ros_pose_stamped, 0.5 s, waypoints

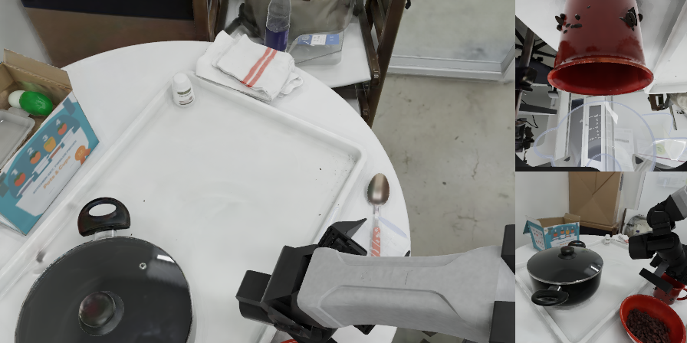R 251 -113 164, -15 -79 -60, 98 -19 0, 69. Camera 268 206 776, 27 -45 -85, -85 -52 0
pose: {position: {x: 0.2514, y: -0.1130, z: 0.1636}, orientation: {x: 0.689, y: 0.568, z: -0.346, w: 0.286}}
gripper: {position: 0.0693}

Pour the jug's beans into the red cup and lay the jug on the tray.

pose: {position: {x: 0.2833, y: -0.1215, z: 0.1583}, orientation: {x: 0.742, y: 0.590, z: -0.259, w: 0.186}}
gripper: {position: 0.0445}
